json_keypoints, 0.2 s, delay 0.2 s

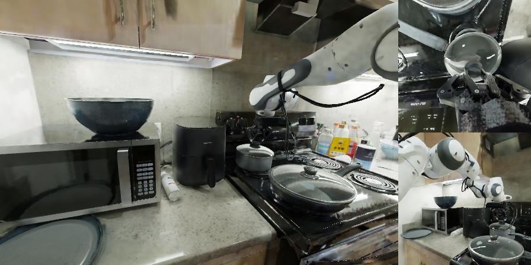R 766 -166 142, 25 -6 -97, 24 97 0, 41. Camera 158 442 386, 88 -41 -24, -41 -91 3
{"arm": {"points": [736.1, -158.9, 257.4, 759.0, -195.5, 141.4, 773.8, -136.1, 141.7]}}

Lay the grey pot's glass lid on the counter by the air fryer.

{"arm": {"points": [736.7, -157.9, 285.7, 764.4, -175.0, 169.7, 769.4, -154.9, 169.8]}}
